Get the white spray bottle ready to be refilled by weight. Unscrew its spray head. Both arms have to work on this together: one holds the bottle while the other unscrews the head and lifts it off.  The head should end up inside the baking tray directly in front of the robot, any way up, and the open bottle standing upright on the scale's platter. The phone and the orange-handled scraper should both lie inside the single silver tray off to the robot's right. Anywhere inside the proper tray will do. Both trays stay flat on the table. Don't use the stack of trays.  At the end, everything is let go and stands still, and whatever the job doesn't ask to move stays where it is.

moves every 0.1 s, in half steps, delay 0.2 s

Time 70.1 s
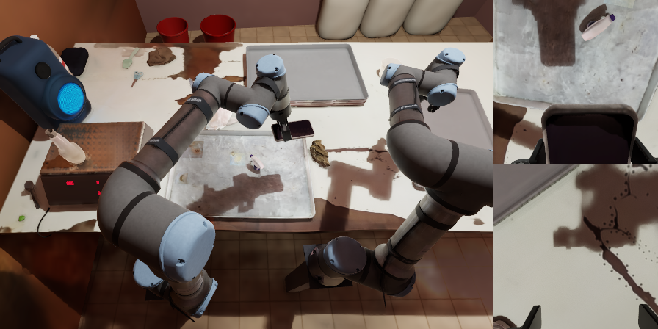C560 R655714433491599506438499421088 L536690391525597505483500599078

R265416484503454508500
R197394450505440510500
R267420452503454508500
R218406416505440510500
R289430427503454508500
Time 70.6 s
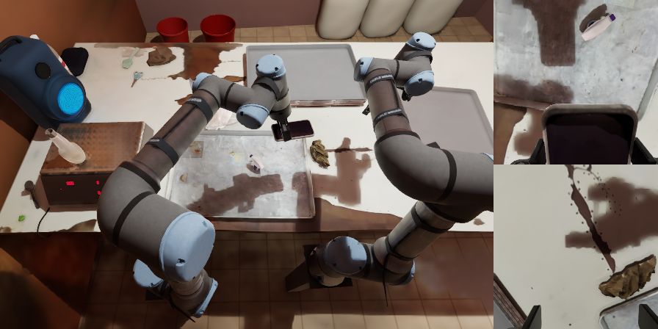C560 R619701432485599505458499409088 L536690391525597505483500599078

R254420392503444512500
R318442412503458508500
R295436380503448510500
R292436357501444512500
R337450381501454510500
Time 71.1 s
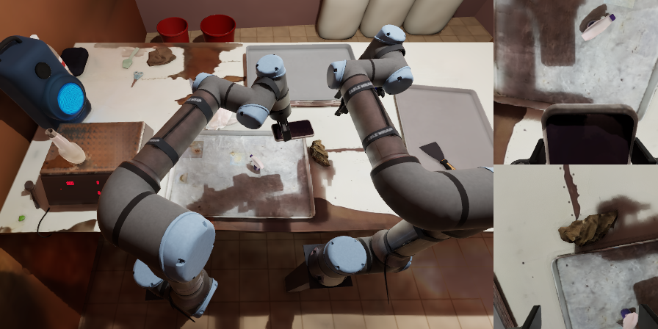C560 R584689420479598503484499401088 L536690391525597505483500599078

R346454372501454510500
R373462382501460508500
R401472400500468506500
R433480429500478504500
R461490455500486502500
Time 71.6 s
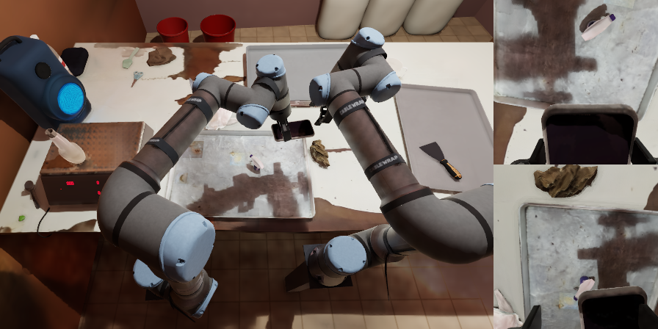C560 R559681401474596498508500400088 L536690391525597505483500599078

R480494476500492502500
R491498487
R494500494
R498500496
hold
